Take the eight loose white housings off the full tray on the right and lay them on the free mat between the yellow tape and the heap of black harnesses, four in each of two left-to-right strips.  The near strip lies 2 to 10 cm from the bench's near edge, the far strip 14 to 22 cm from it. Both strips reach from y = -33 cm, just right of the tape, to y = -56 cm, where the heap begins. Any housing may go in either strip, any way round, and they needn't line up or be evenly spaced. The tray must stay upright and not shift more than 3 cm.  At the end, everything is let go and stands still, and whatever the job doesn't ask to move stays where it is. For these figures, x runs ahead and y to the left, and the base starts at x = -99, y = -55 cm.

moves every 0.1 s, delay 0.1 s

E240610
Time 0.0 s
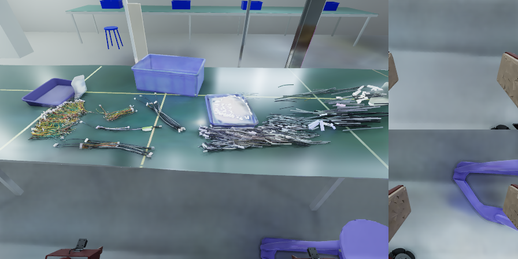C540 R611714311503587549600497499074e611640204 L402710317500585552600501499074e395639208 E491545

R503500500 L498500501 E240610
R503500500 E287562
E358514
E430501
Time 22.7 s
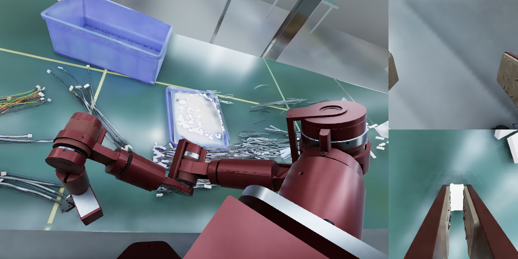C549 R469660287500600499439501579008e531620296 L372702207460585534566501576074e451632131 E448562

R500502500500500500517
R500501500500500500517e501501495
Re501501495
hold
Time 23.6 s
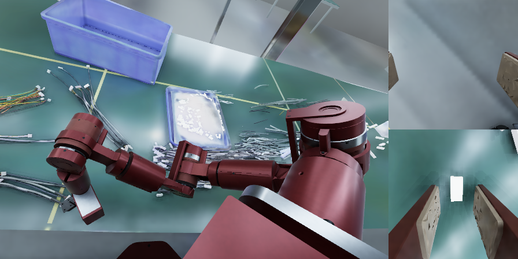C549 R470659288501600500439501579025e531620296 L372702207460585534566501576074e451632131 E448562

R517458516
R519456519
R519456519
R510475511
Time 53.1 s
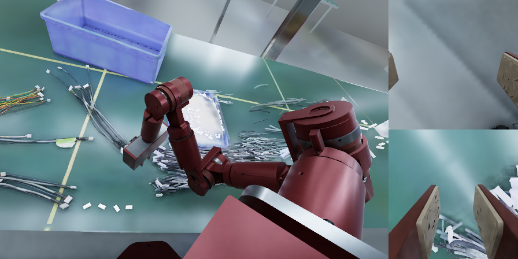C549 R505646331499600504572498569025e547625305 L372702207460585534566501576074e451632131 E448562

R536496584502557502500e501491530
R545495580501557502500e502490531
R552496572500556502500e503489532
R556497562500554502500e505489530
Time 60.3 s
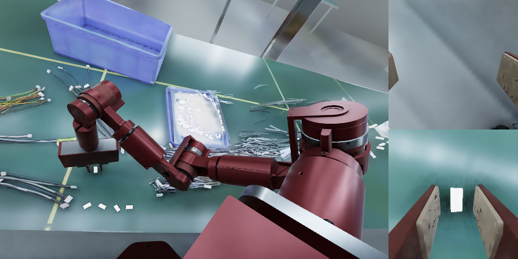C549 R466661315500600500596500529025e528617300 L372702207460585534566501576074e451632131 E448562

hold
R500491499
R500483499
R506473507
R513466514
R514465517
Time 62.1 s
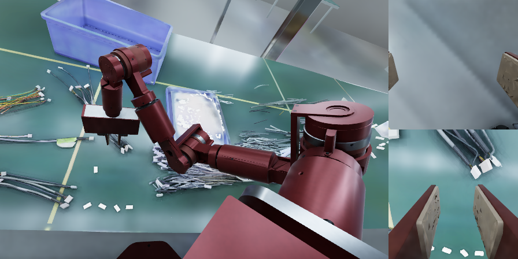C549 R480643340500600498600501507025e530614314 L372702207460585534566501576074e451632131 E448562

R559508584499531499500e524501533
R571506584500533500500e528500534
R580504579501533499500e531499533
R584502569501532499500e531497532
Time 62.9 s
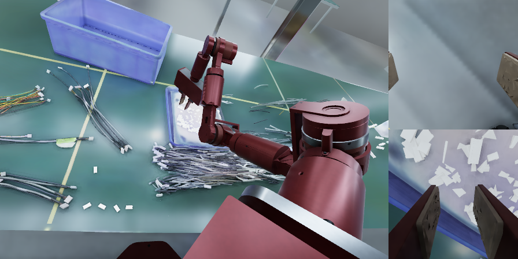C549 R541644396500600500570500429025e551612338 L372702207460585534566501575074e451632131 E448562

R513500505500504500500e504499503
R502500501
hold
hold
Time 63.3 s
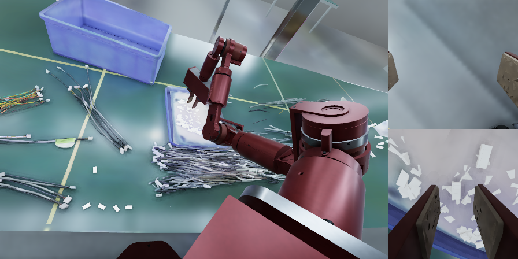C549 R544644397500600500567500426025e554612339 L372702207460585534566501576074e451632131 E448562

hold
R501507499499499500500
R500512498500497500500
R499510498
R499509498
R499510499499499500500e508504499
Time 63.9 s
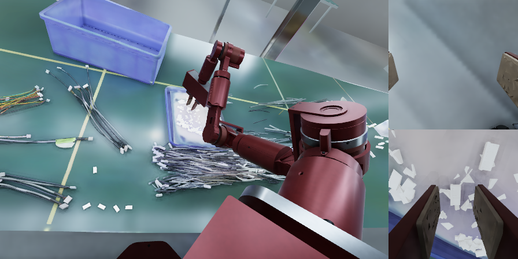C549 R543648397500600500569500428025e554613338 L372702207460585534566501576074e451632131 E448562

R500509499e510504500
R501507500
R500504500500500500476
R500501500500500500476
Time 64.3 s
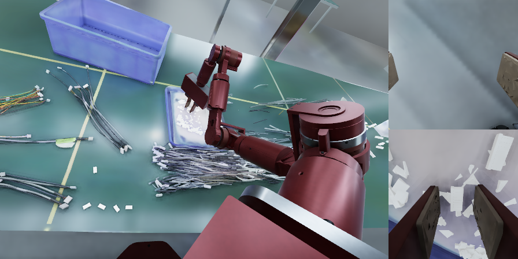C549 R543651397499600499570500429008e556614337 L372702207460585534566501576074e451632131 E448562

R501500500500500499493
R501500500500500499493
R500500500500500500493
R500491500
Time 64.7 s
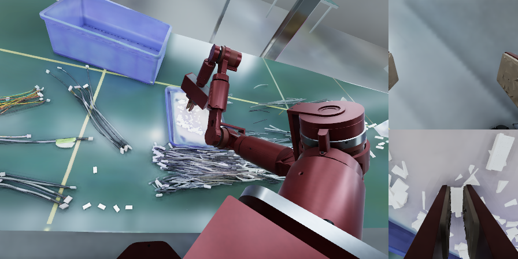C549 R543651397500600500570500429008e556614338 L372702207460585534566501576074e451632131 E448562

R500482500
R493470492
R486462484
R484459482e491490509
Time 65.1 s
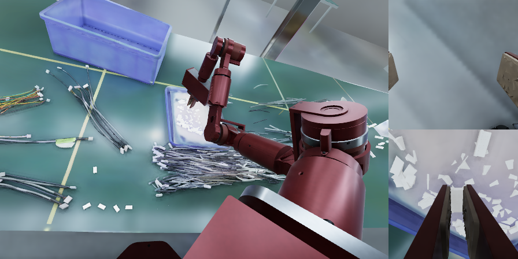C549 R541640393500600499570499429008e554611340 L372702207460585534566501576074e451632131 E448562

R484459482e491488511
R492477491
R498495498
hold
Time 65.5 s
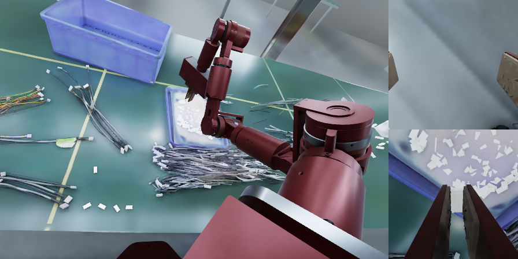C549 R536629388500600500570500429008e551608342 L372702207460585534565501576074e451632131 E448562

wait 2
R495502498500497500493e499501498
R478507489501490499493e493505491
R457514476501481498493e486509482
R439519460501473498493e481512474
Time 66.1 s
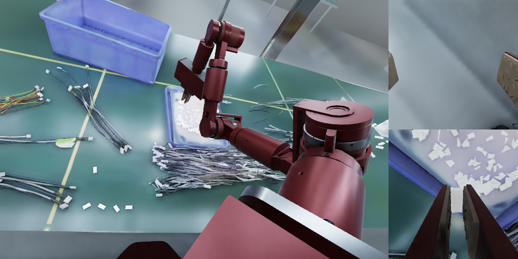C549 R527632383501600501580499440008e548610338 L372702207460585534566501575074e451632131 E448562

R428523444501467498493e478513467
R425525430500464498493e477513463
R428524417499463500493e479511461
R436521410499463501493e482510461
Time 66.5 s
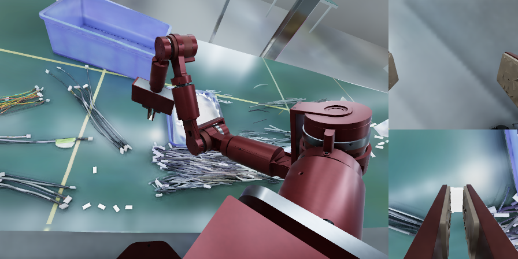C549 R495642354502600503599498490008e539615324 L372702207460585534565501576074e451632131 E448562

R448518409498466501493e484507463
R462514418498471501493e487505469
R475509436498478501493e491503476
R487505461499488500493e494501486
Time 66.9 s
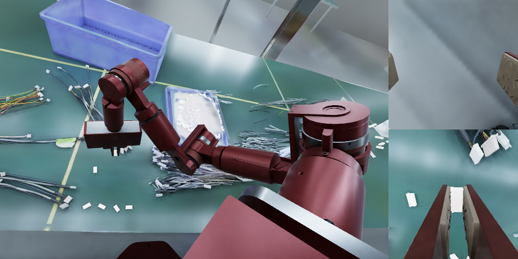C549 R477648319500600500594500533008e534618311 L372702207460585534565501576074e451632131 E448562

R496502486500496500493e498500495
R499500498
hold
hold
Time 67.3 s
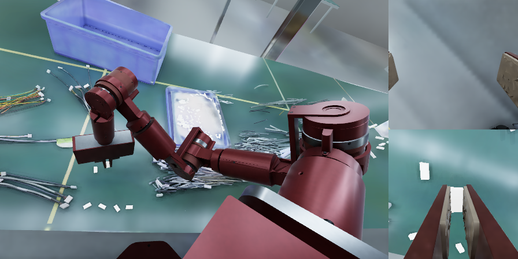C549 R476649316500600500593500537008e533619308 L372702207460585534566501576074e451632131 E448562

hold
R500506500
R500512500
R501514500
R501511500
R500511500e503504489
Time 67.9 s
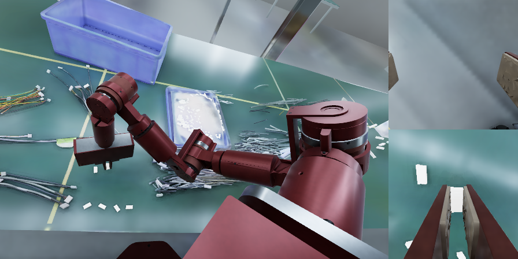C549 R476653316500600500593500536008e535620307 L372702207460585534566501576074e451632131 E448562

R500513500e503504488
R500513499
R500511499
R500509499
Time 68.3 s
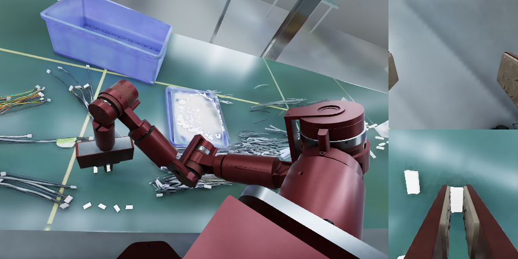C549 R476658316500600500593500536008e536621304 L372702207460585534566501576074e451632131 E448562

R500506500
R501504500
R501502500500500500517
R500500500500500500517e498500494
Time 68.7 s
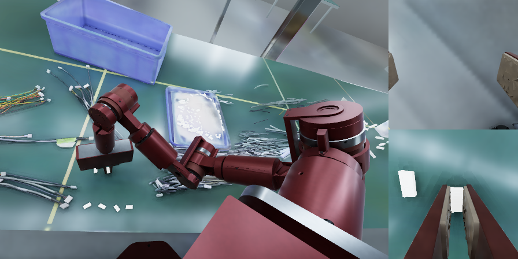C549 R476661316500600500593500536014e537622303 L372702207460585534566501576074e451632131 E448562

Re498500495
hold
hold
hold
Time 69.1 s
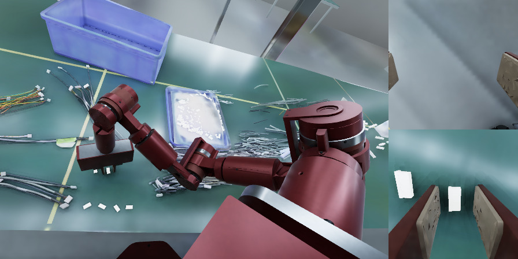C549 R476661316500600500593500537025e537622303 L372702207460585534566501576074e451632131 E448562

R500491500
R500482500
R507469509
R516458518
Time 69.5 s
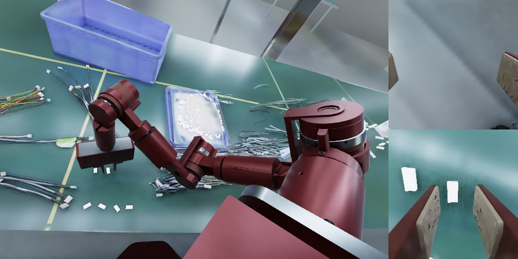C549 R477655316500600500593500537025e535621304 L372702207460585534565501576074e451632131 E448562

R518455520
R518456520e487486518
R510475512e492492507
R501495503
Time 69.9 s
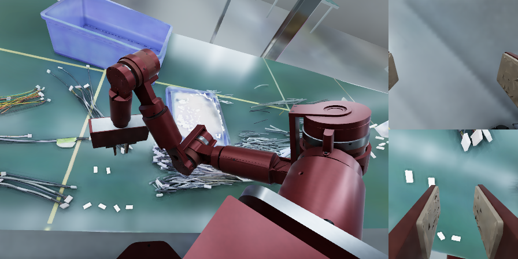C549 R484636325500600500593500537025e532616311 L372702207460585534566501576074e451632131 E448562

hold
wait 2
R502501505499502500500e501500502
R509504522499510500500e506501508
R519508544499519499500e513502516
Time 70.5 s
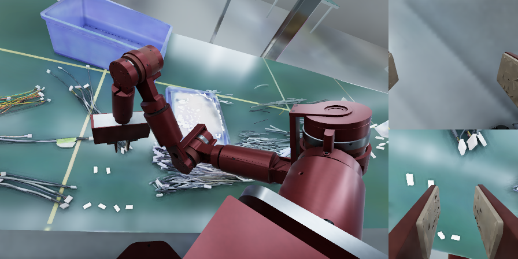C549 R485637328500600499595501531025e533616314 L372702207460585534565501576074e451632131 E448562

R530511561498527499500e519502523
R543512574498534500500e525502527
R557513581499537499500e530501530
R570512582500539499500e533499531
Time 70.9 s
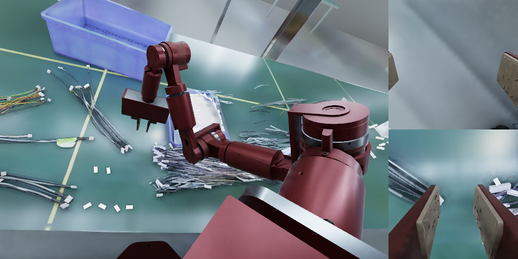C549 R504642359500600497598500482025e543616325 L372702207460585534566501576074e451632131 E448562

R579508577501539499500e535497530
R583505568501537499500e535495529
R580502557501533499500e533494526
R571499544501527499500e529493521
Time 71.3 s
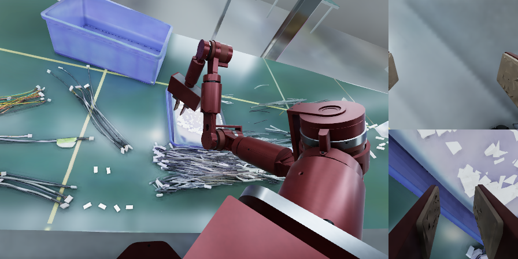C549 R538645389499600498573499432025e556615336 L372702207460585534566501575074e451632131 E448562

R556498530501520499500e523495515
R533498516501512500500e514497508
R512499505501504500500e505499502
R502500501
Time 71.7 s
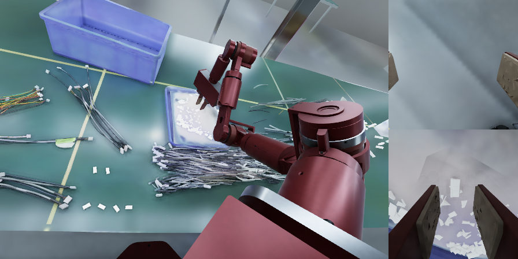C549 R554644398500600500558500419025e564613341 L372702207460585534566501576074e451632131 E448562

hold
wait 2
R500507500500502500500
R499513499
R499510499500501500500
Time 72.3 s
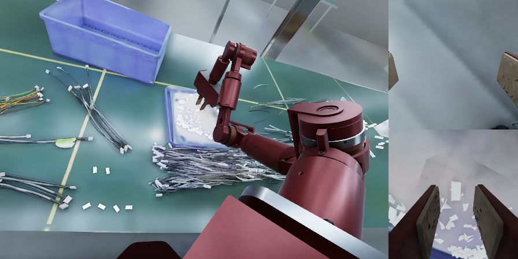C549 R554647398500600500557500418025e564614340 L372702207460585534566501576074e451632131 E448562

R499508500500502500500
R499510500
R500509499e507503498
R500506499e508502499
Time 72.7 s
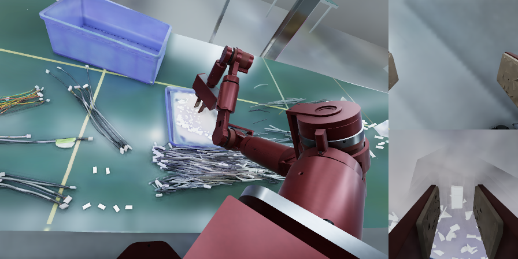C549 R553651397499600500556500417025e564616338 L372702207460585534565501576074e451632131 E448562

R501503500500500500476
R501501500500500500476
R500500500500500500493
R500500500500500500493
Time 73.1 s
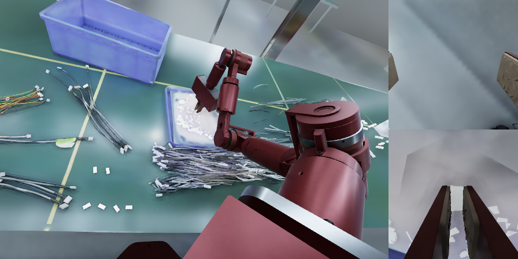C549 R553651397500600500556500417008e565616339 L372702207460585534566501576074e451632131 E448562

R500500500500500500493
R500491501
R500482500
R490470496
R480461493
R476459492
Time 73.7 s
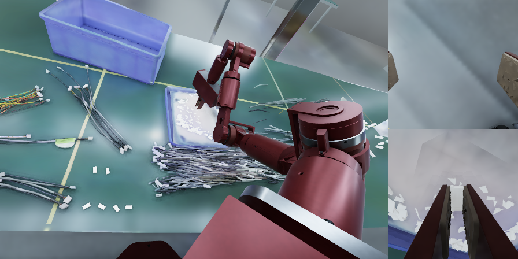C549 R549640395500600499556500417008e562612342 L372702207460585534566501576074e451632131 E448562

R476459492
R487477496
R497495499
hold
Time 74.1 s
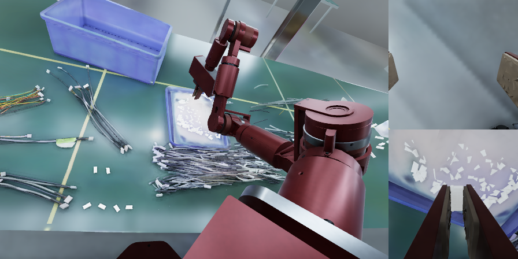C549 R543629394500600500556500417008e557608346 L372702207460585534565501576074e451632131 E448562

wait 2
R496501499500498500493e498500499
R484503494501490499493e495503496
R469507485501480498493e492506490
R456511476502471498493e488510485
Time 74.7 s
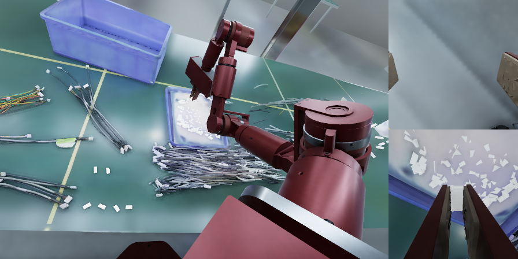C549 R537630390501600501568500426008e555609343 L372702207460585534566501575074e451632131 E448562

R447514466502464498493e486512480
R440517454501459498493e485513477
R438518443501455498493e485513474
R440519433500452499493e485513472
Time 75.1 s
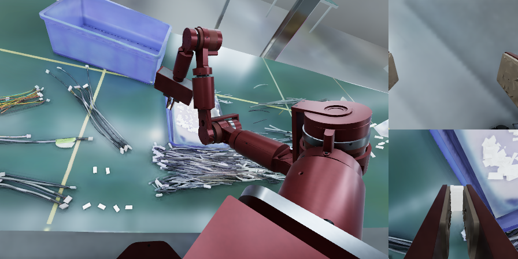C549 R511637371502600505598499481008e549614334 L372702207460585534566501576074e451632131 E448562

R446520424499452499493e487512472
R454519419498454499493e488511473
R464517420497456499493e489509474
R474514426497461499493e492507477
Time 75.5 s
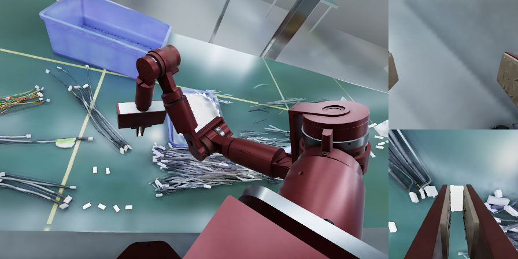C549 R493645342501600504590498543008e544618324 L372702207460585534566501576074e451632131 E448562

R483511437497468500493e494506481
R491508452498476500493e496504486
R496505472499487500493e498502492
R498501490500496500493e499501497
